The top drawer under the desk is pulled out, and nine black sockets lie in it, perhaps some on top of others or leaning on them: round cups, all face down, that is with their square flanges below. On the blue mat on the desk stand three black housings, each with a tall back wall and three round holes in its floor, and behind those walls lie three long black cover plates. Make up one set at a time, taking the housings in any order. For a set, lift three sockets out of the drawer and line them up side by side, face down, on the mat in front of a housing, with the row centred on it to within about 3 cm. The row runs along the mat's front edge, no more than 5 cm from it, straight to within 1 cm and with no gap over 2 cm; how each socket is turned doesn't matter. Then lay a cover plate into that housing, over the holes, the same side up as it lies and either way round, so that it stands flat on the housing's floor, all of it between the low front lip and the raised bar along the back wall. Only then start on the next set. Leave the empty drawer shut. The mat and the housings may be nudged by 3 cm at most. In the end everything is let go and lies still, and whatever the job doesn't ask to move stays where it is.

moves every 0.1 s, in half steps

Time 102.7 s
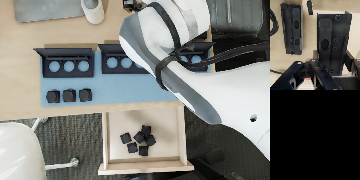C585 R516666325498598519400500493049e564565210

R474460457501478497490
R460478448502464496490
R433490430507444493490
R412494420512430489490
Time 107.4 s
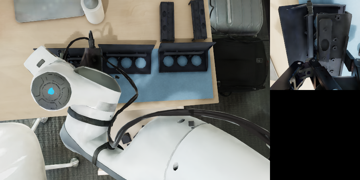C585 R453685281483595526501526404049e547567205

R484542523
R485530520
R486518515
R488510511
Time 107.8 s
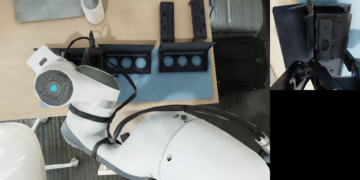C585 R452689283482595526501526404049e546572206

R490506507
R492506506
R492506506
R493506507
R493506504
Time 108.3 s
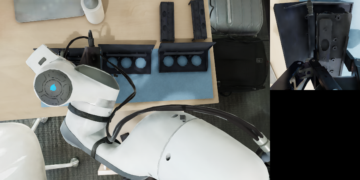C585 R451689284482595526501527404049e545573206

R495506503
R497504502
hold
hold
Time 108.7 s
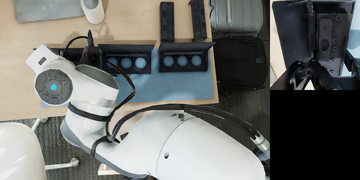C585 R450690284481595526501527404049e545574206

hold
hold
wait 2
R502500499500502500514
R502500499500502500508
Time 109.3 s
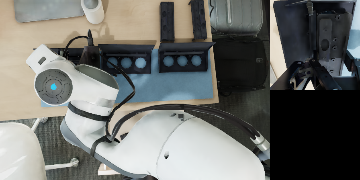C585 R450690284481595526501527404052e545574206

R502500499500502500508
hold
hold
hold
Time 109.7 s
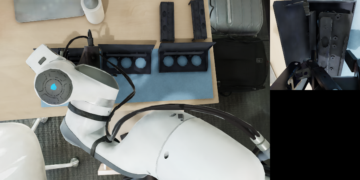C585 R450690284481595526501527404056e545574206

hold
hold
hold
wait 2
R506476491
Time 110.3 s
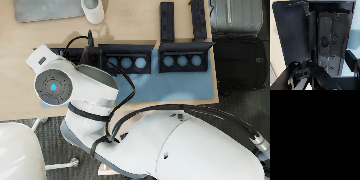C585 R450690284481595527501527404056e545573206

R510456486
R522426465
R536406446498502497500
R562420407488510493500
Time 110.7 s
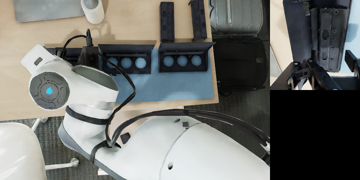C585 R451682282481594528499528404056e546567204

R583444373479520490500
R608476335471528486500
R623494310465532485500
R630514300464536483500
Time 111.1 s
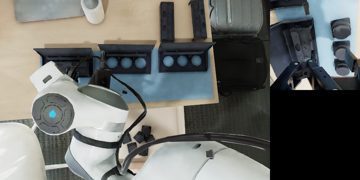C585 R461680263488597519486517402056e551552200

R635528300462540483500
R632556316468542485500
R626580333476542490500
R610610360484540494500
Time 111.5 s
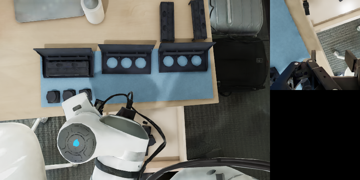C585 R479691239497600506465504406056e554546196

R598634385491538497500
R583648405493536497500
R566660416494534499500
R552654426494532499500
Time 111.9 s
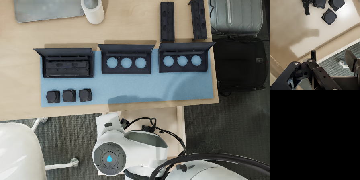C585 R494712225500600503447502415056e548552197

R543646435496528501500
R530622448497522499500
R520604462497518499500
R508578476500512500500
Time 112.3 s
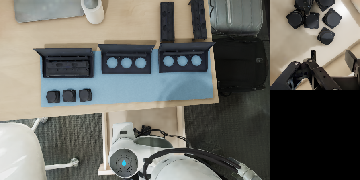C585 R502729217501600500436501423056e538563198

R500558483498506501500
R495538489
R491524494
R491514497
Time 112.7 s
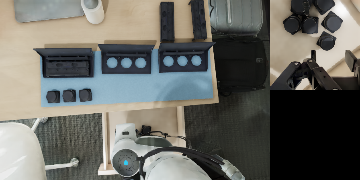C585 R503734216501600500433501425056e535568198

R489510495
R490510492
R492510491
R492510491
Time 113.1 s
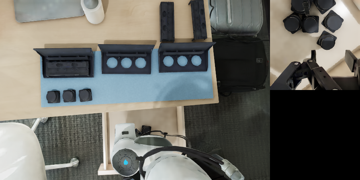C585 R502734216501600501434501425056e535568198

R492508491
R493506493
R495502496
hold
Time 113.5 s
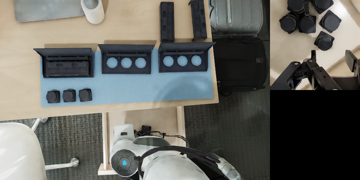C585 R501736215500600500435500424056e535569198

hold
R504498502
R504498502
R503498501
hold
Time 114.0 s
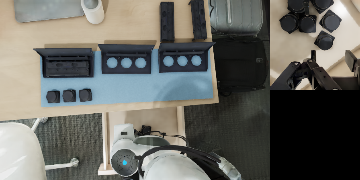C585 R501736215500600500434500425056e535569198

hold
hold
hold
R503520501502504499500
R504540499500508500500
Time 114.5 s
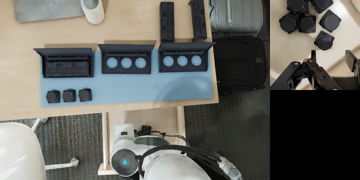C585 R501736215500600500434500425056e535570199

R504566499500514500500
R502588503501516502500
R499592506501512502500
R495588506503508501500
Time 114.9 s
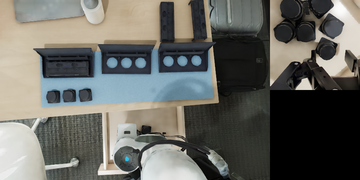C585 R503745214500600498429499430056e533578200

R491572508
R491558511
R491538511
R493522512
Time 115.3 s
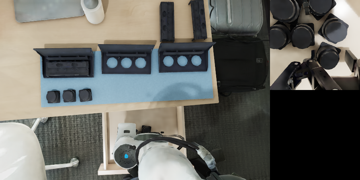C585 R502753214500600498428499430056e532586200

R495512511
R497508509
R498506508
R497506507
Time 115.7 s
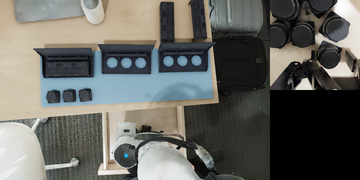C585 R502753215500600499428499431056e532587200

R498506504
R498504501
hold
hold
